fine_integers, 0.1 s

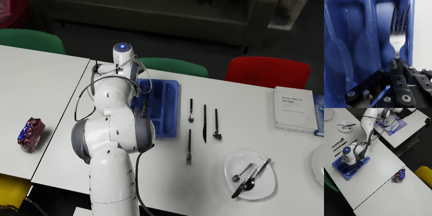R 712 233 71, 3 4 -100, -7 100 4, 7. Camera 12 -95 1110, 53 12 -84, 22 -98 0
71229,23295,7092,-1050,31107,634,727

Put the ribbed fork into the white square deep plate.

70075,22701,8462,-1053,31418,432,0
